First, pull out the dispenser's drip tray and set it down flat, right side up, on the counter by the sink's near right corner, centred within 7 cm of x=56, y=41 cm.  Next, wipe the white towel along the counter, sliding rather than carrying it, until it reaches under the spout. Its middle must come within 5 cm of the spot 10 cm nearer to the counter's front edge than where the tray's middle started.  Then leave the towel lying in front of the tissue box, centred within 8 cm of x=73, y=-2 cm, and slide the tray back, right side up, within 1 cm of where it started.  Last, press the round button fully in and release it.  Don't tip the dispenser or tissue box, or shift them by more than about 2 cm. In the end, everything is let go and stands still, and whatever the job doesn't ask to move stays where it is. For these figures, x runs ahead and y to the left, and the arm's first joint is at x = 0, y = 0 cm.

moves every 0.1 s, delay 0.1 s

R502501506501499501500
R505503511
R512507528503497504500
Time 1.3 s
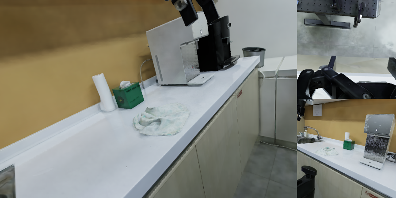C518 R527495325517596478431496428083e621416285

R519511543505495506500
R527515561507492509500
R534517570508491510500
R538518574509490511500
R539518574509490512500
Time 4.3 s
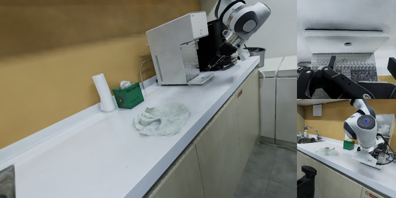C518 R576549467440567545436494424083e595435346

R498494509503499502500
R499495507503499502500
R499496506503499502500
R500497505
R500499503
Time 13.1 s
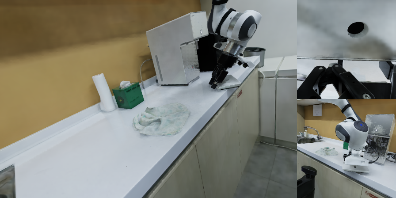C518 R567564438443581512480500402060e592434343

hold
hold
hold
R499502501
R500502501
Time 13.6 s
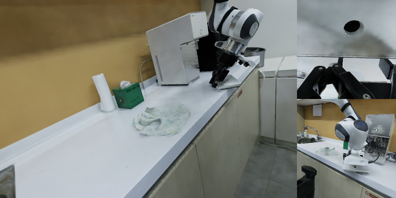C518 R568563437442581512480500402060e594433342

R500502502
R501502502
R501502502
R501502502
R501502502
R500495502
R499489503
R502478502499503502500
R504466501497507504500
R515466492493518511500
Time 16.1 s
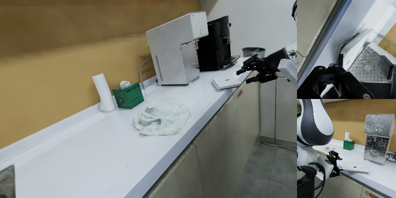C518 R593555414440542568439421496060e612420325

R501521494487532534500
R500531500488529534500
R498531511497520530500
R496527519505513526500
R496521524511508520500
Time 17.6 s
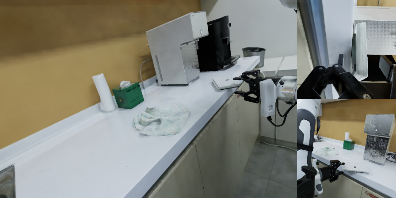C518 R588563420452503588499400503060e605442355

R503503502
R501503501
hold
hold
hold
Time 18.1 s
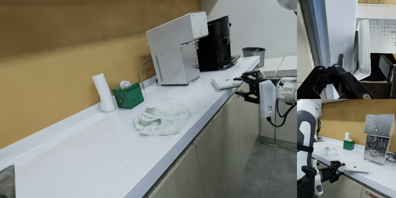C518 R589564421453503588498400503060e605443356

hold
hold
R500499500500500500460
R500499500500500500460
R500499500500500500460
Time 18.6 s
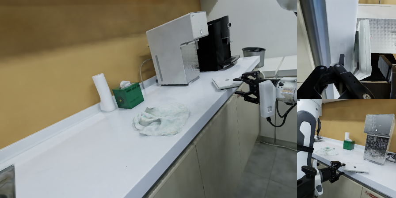C518 R588564421453503588498400503052e605443356

R500499500500500500460
R500499500500500500462
R500499500500500500472
R500499500500500500475
R500499500500500500475
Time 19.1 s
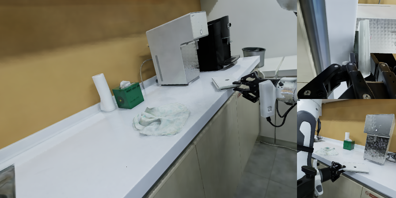C518 R588564421453503588498400503025e605442356

R500499500500500500475
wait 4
R500495500
R500491500
R500478500
R500466499e514466468
R490459493499497500490e515458458
R479455486499493500490
R458460473499487500490
R441467464499482500490
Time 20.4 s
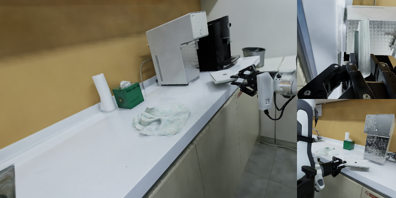C518 R585555421451502587498400502025e607435349

R428474457499479499490
R422478454499477499490
R421481452499476499490
R422481451499476499490
R426483449500476498490
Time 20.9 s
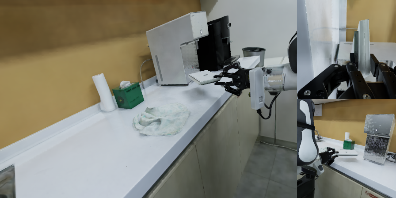C518 R560547408431502573499400502025e604428338

R429485447500477498490
R432487443500477498490
R435489440500477499490
R438491436500477499490
R440494434500478498490
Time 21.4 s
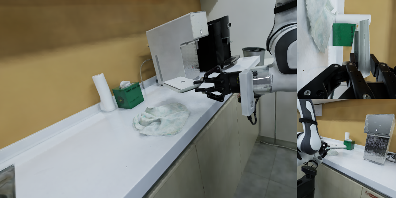C518 R533543390414502551498400501025e599425331

R442496432499478498490
R443496430500478498490
R444497429500478499490
R445497429500479499490
R446500430500480498490
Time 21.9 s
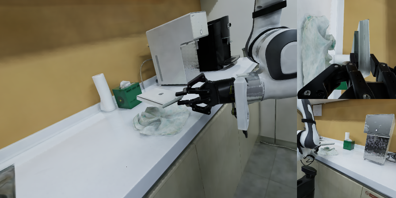C518 R511542366404502528498400501025e593424327

R446503432500482498490
R446506434500485498490
R446511434500487499490
R448517433500490499490
R449523433500492499490
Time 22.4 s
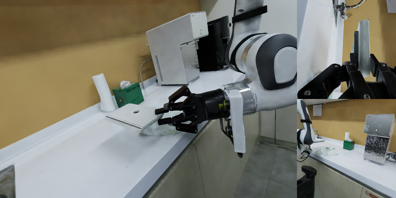C518 R493541340400502507498400499025e586425322

R451529433499495498490
R452533432499497498490
R454535434
R455535436e453540518
R466533454e462540525
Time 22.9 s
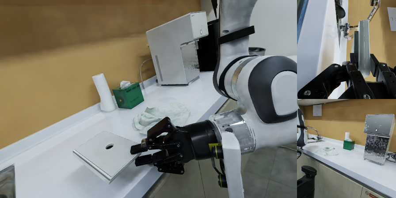C518 R477549315400503502497400499025e573431323

R476532473499501500490
R486531492
R492528501499503500490
R495524502e490534535
R496521500e494532536
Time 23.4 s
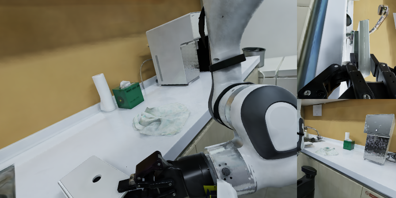C518 R470559305400505502495400499025e564442329

R497515499
R497512498
R497507496499498502490e499520522
R497503493499498502490e499515516
R498503493499498502490
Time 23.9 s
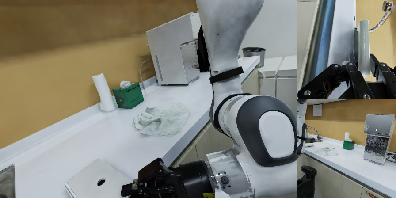C518 R470563307400505504495400499025e563448337

R498503494
R498502493499497502490
R498502494
R499502496
R500502498
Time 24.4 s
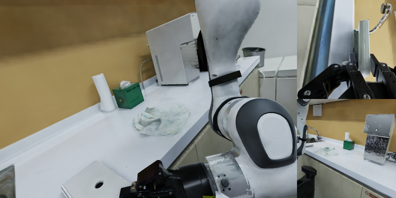C518 R469563306400503502497400500025e563450340

R501502499
R502502500
R502502500
R502502500
R502502500
R502502500
R502502500
R502502500
R502502500
R502502500500500499535
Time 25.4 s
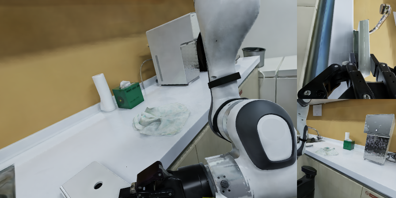C518 R469563305400502502498400500025e563451340

R502502500500500499535
R502502500500500499535
R501500501500500499527
R499498501501500500517
R498496502501500500509
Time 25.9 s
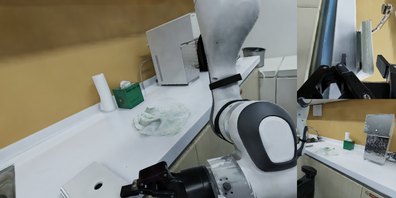C518 R470565305400503502497400501056e563452341

R498496501
R498496501
R498496501
R498497501
R499497500
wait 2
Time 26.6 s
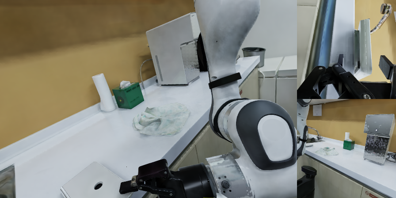C518 R469564306400503502497400500060e563451340

R505500499
R511501499
R523499499e513498512
R535497500500499499500e519496515
R533479501504489496500
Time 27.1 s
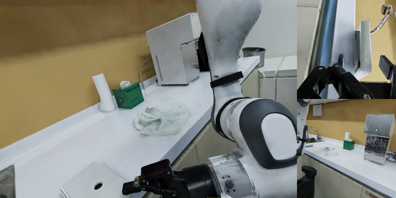C518 R472564305400504502496400500060e565449340

R528462503508479493500
R519445507512469490500
R514433510515463488500
R512433522517461486495
R510437532519461486495
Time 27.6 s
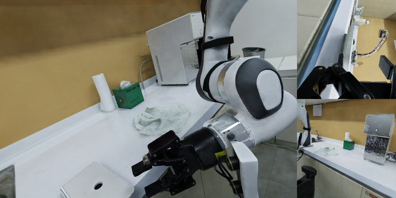C518 R479553307405515472488402486060e580433333

R507449546520463486500
R505461558520465486500
R504478561521470485500
R503491561522474484500
R502506553525481483500
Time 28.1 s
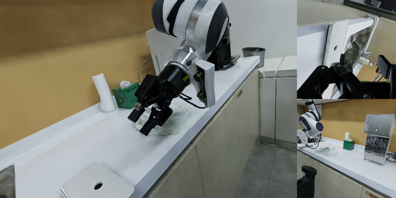C518 R483535326432545442486414451055e593420314

R502515546528486482500
R502524539531491482500
R503529534534495482500
R504531531536497482500
R507531530537497482500
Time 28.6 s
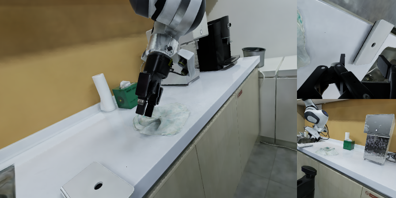C518 R485540346453580462478448417055e592420314

R510533528535498482500
R512535527534499483500
R511542519524499487500
R508549511516500491500
R506552504507500494500
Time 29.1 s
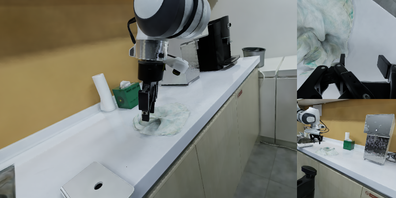C518 R487548357470595503475495403055e589420312

R505552501502500495500
R504544499499500496500
R503536499498500497500
R502527498498500497500
R502520498499500497500
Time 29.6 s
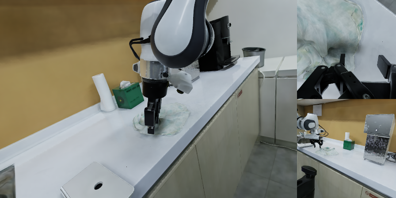C518 R487559359472596508474500403055e584424317

R502517498499500497500
R502515497499500497500
R502516497499500497500
R503516497498500496500
R502514498498500497500
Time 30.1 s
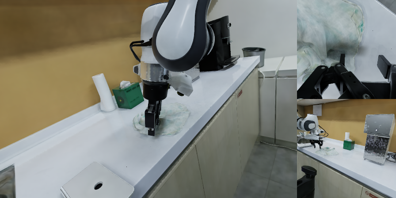C518 R488561358472596508474500403055e583424318

R501510499
R500505500
hold
hold
hold
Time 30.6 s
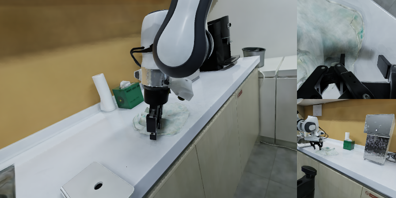C518 R488564358474596507474500403055e581426320

hold
hold
hold
hold
hold
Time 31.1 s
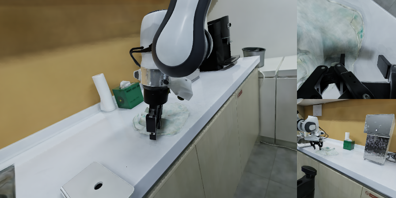C518 R488564358474596506474499403055e581426320

hold
hold
R501499500500500500460
R501499500500500500460
R501499500500500500460
R501501498500500499460
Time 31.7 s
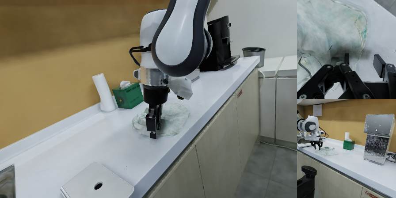C518 R488563358474596506474500403038e581426320

R502502498500500499467
R502502498500500499477
R502503500500500500486
R503503502500500500491
R502503502500500500491
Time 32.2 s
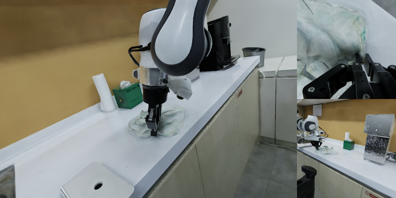C518 R487563358475597506474499403009e581426319

R502502501500500500491
R502502501
R501502501
R501502501
R501502501
R505500504
R509498507
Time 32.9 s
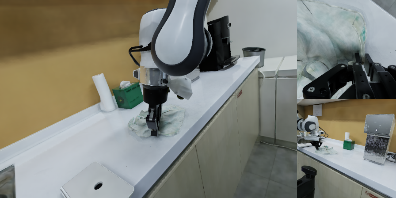C518 R488563358475597506474499403009e581425319

R527498519
R544498531
R558498540
R564498542
R565498540
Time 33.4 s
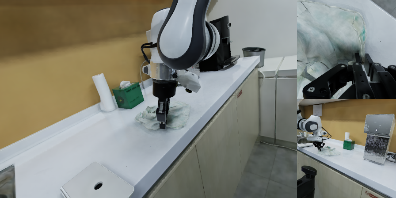C518 R498563367475597506473499404009e585424321

R564499538
R563499536
R562498536
R561498537
R560498538
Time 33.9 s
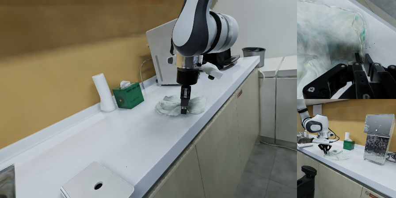C518 R520563384475597507473500404009e593422322

R558498539
R556498541
R554498544
R551498547
R548498550
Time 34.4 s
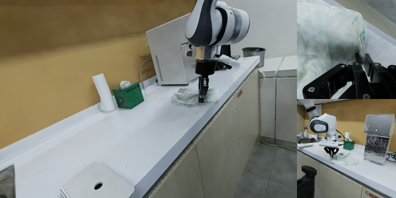C518 R543563400477597507473501404009e599422325

R544498553
R540498555500498503492e517510527
R539498557500498503492e518512529
R540498558500498503492
R540498559500498502492
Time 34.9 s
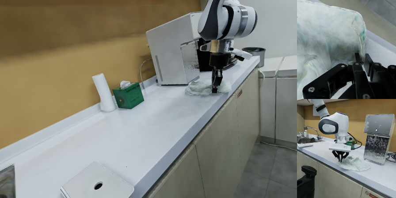C518 R564563417477597506472500404009e605424331

R536498556501497502492
R532498553501497502492
R521498542501497502492
R513498533501497502492
R503498523501497502492
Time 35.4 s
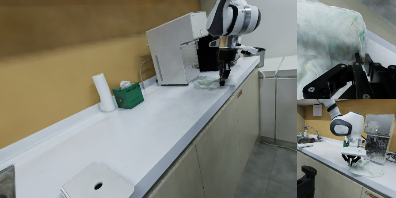C518 R579563433476597506472499404009e610427339

R498498516501497501492
R496498513501497501492
R496497511501497501492
R496497511
R496497511
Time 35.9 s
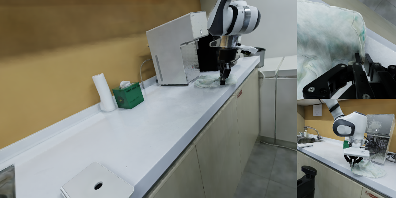C518 R580563435476597506473499404009e611429341

R496498509
R497498506
R497498503
R498498501
R498498499
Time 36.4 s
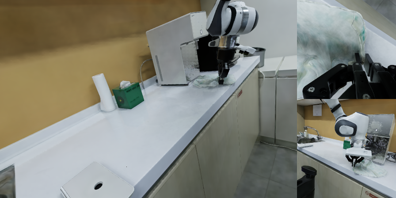C518 R580563438475597506475500403009e611430342

R498498499
R499498498
R499498498
R500498498
R500498498
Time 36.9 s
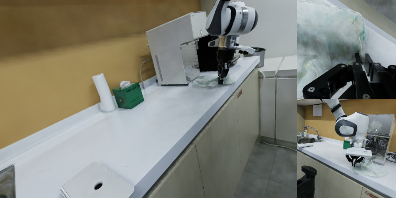C518 R579563438475597506475500403009e611430342

R500498498
R500498498
R500498498
R497499495
R493499491
R483499480
R473499470
R463498457
R455498449501503500492
R451499445502504499492
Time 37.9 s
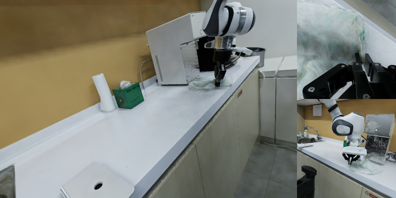C518 R571563431474596504478498403009e609428340

R451499443502504499492
R452499444502505499492
R454499445503505499492
R453499450503505500492
R452499455503504500492
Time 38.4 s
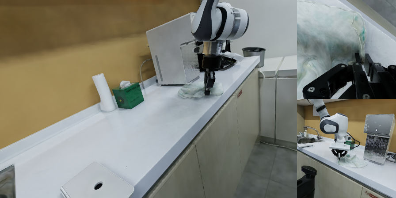C518 R552563413474597503478497402009e604424332

R449499462502504500492
R446499469502505500492
R442499478502504500492
R439500486503504500492
R434501495503504500492
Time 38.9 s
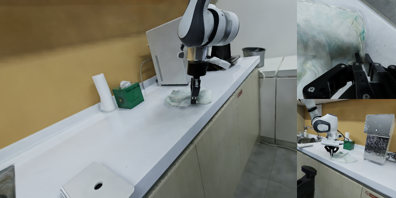C518 R530562397475597503477497403009e597423327

R430503503503504500492
R427505508502503501492
R425507510501503501492
R430508510501503501492
R436508509500503500492
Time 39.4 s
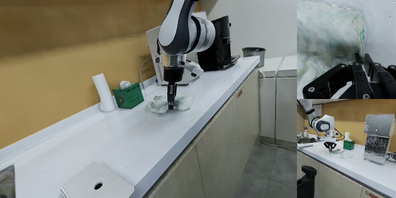C518 R505561394474597506477500403009e589427330

R451508508
R463507508
R478506508
R488506507
R494505506
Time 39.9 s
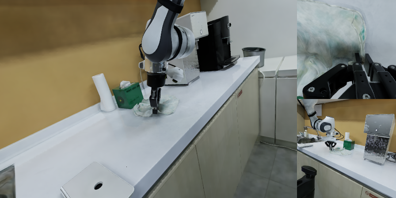C518 R491562395474596505476499403009e581432334

R496505504
R496504503
R496504503
R496503502
R497503501
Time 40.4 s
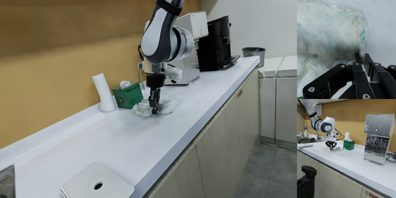C518 R490562396475597506475499403009e580433335

R498502501
hold
hold
hold
hold
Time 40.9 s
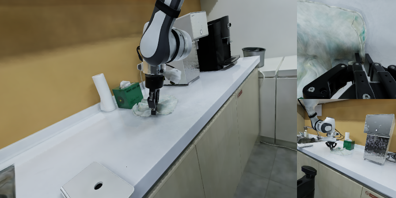C518 R489563397475597506474500403009e579434335

hold
R501500499500500500514
R501500499500500500514
R501500499500500500513
R501500499500500500505
hold
